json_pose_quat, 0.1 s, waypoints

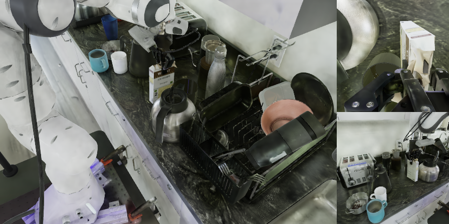R 447 218 169, -1 0 -100, 1 100 0, 26. Camera 21 -498 775, 38 59 -71, 85 -53 0
{"arm": {"position": [0.447, 0.218, 0.169], "rotation": [0.003, -0.005, -1.000, 0.000], "gripper": 0.026}}

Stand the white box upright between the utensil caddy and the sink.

{"arm": {"position": [0.442, 0.214, 0.181], "rotation": [-0.002, -0.005, -1.000, 0.001], "gripper": 0.027}}
